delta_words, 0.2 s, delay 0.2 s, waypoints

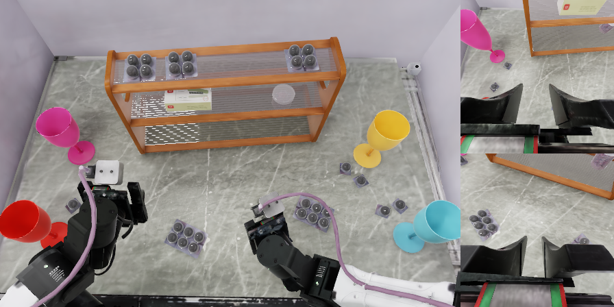R 57 784 209, -38 45 81, 90 -1 43, 35. L -231 696 253, 2 43 90, 100 -1 -2, 63. Camera 852, -1 90 44, 100 1 0

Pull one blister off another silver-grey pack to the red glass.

R left 120 up 5 near 40 tipaway 5 ccw 36 tipleft 5 close 1 L right 2 down 1 near 1 tipright 1 open 1
